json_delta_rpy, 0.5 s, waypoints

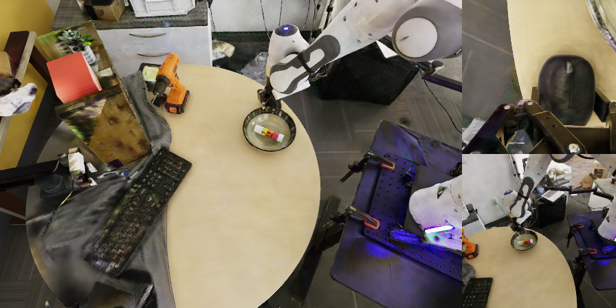R 598 -255 12, -2 1 -100, 61 79 0, 63. Camera 431 450 915, 21 -41 -89, -89 -45 0

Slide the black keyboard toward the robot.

{"arm": {"position": {"x": 17.0, "y": -4.5, "z": 1.0}, "rotation": {"roll": -0.6, "pitch": -1.0, "yaw": 1.4}, "grip": 1.00}}
